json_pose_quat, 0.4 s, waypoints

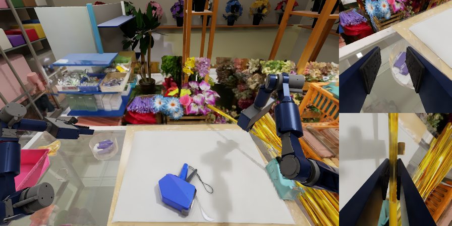R 708 -365 137, 31 -12 -94, 52 -81 27, 9. L 706 415 130, 59 -48 -65, -58 -81 8, 36. Base. Camera 111 1 659, 81 2 -58, 1 -100 -2
{"right": {"position": [0.708, -0.365, 0.137], "rotation": [0.104, 0.943, 0.289, 0.131], "gripper": 0.009}, "left": {"position": [0.706, 0.415, 0.130], "rotation": [0.161, 0.869, -0.261, 0.389], "gripper": 0.036}, "base": [0.000, 0.000, 0.000]}

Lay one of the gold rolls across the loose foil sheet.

{"right": {"position": [0.731, -0.121, 0.115], "rotation": [0.104, 0.730, 0.646, 0.196], "gripper": 0.000}, "left": {"rotation": [0.161, 0.869, -0.261, 0.388]}}
